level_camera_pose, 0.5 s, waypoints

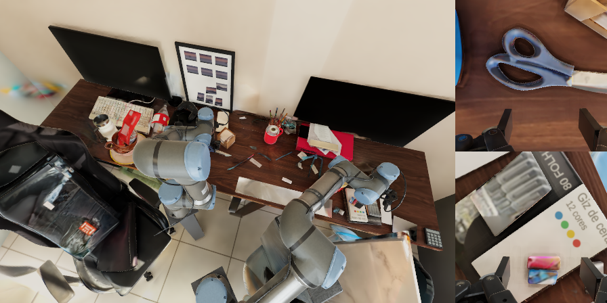R 681 1118 354, 10 99 -10, -66 0 -75, 71. L -111 1140 673, -1 100 -7, 97 0 -22, 67. Camera 1194, 0 86 50, 100 0 0
R670780339510599490434500425071 L472785418499600493597500478067

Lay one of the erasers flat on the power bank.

R670786339511599490435500424056 L472785418499600493597500478066
